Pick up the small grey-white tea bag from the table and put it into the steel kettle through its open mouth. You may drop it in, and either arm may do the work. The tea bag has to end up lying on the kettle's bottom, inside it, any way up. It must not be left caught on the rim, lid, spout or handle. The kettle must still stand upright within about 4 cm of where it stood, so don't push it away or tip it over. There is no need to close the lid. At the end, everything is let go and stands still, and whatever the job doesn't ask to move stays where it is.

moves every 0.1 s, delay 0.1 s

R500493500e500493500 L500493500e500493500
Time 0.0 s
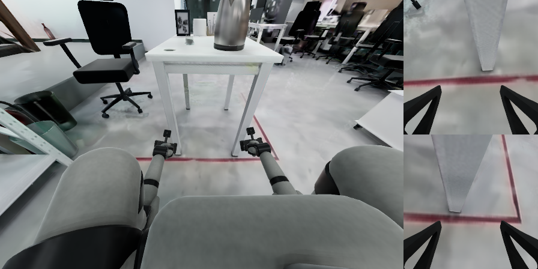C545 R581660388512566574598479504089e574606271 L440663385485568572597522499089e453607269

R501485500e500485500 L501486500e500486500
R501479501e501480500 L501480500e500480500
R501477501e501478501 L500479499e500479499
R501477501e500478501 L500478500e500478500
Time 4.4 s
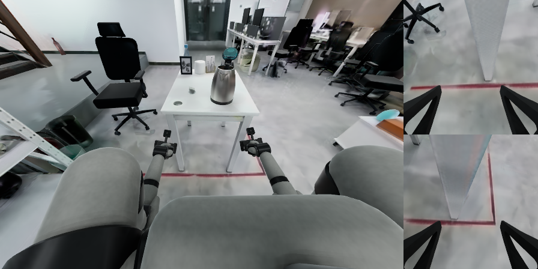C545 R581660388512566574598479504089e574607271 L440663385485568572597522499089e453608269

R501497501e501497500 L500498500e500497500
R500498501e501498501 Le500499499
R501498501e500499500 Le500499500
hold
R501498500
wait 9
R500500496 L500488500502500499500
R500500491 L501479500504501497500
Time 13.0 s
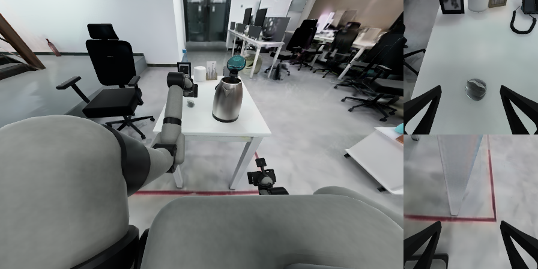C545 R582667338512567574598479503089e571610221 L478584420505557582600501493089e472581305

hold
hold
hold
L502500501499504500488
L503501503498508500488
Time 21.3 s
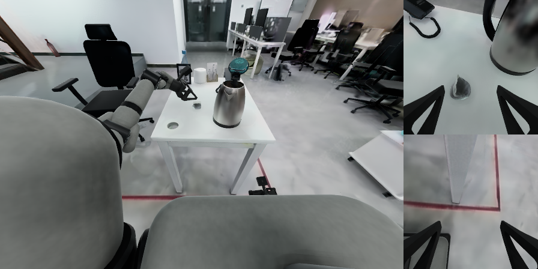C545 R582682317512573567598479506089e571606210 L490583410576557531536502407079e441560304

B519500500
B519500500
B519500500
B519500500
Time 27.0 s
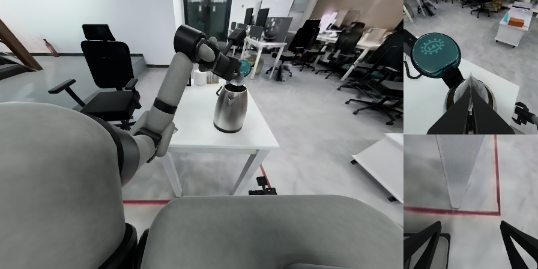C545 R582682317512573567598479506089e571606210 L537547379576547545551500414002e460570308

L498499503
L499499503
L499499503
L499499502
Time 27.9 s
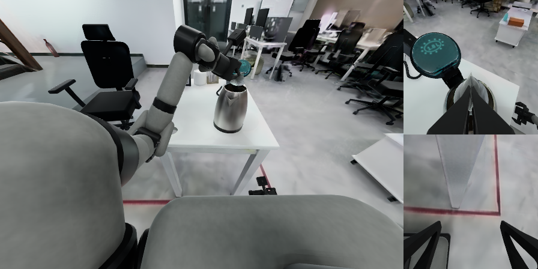C545 R582682317512573567598479506089e571606210 L537547380576547545551500414007e459569308

L500494500500500500538
L499492500500499500518
L498482499501499499506
L498475497e498485505
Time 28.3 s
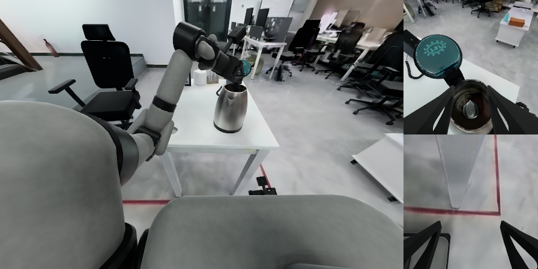C545 R582682317512573567598479506089e571606210 L537545380576547546552501414049e459568309

L498467496501501498500e497480506
L497467496501501498500
L496476498
L501484495
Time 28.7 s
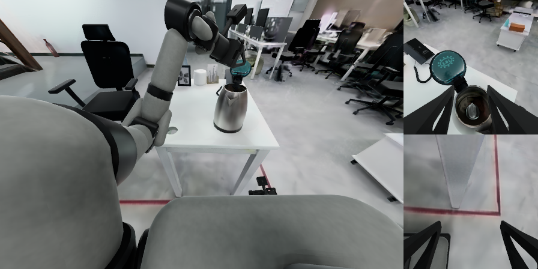C545 R582682317512573567598479506089e571606210 L534533380576544548553502415049e459562311

L503491495
L503495496
L502500496
L502500496
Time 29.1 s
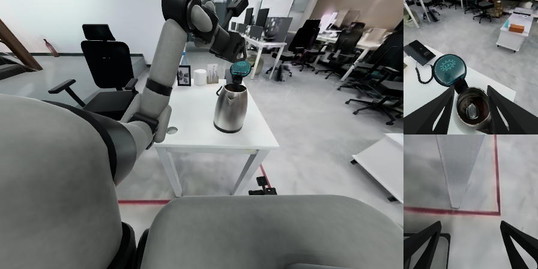C545 R582682317512573567598479506089e571606210 L534530379576544548553502415049e460559312

L503500496
L503500496
L502499497
L501499498
hold
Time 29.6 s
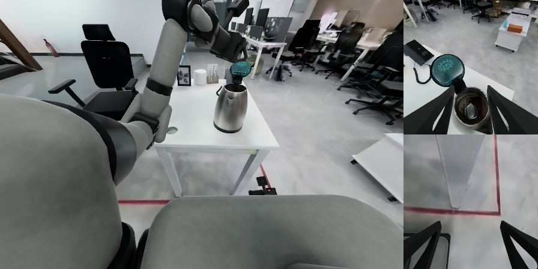C545 R582682317512573567598479506089e571606210 L535530379577544547552501414049e460559312

hold
hold
hold
hold
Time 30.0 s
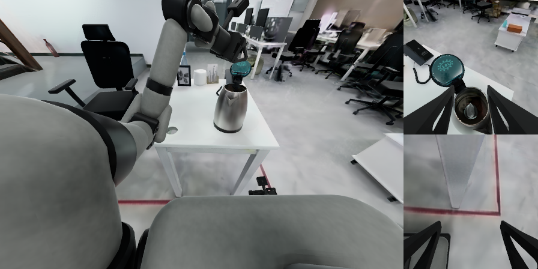C545 R582682317512573567598479506089e571606210 L535530379577544547552501414049e460559312

hold
hold
hold
hold
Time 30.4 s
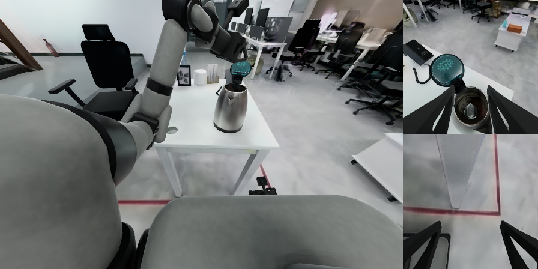C545 R582682317512573567598479505089e571606210 L535530379577544547552501414049e460559312

hold
hold
hold
hold
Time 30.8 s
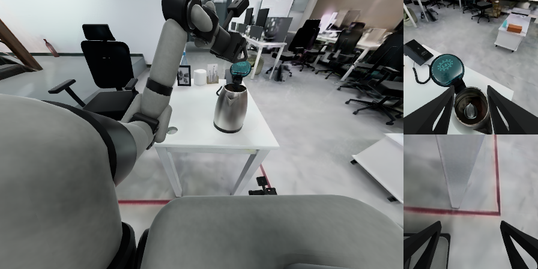C545 R582682317512573567598479506089e571606210 L535530379577544547552501414049e460559312

done
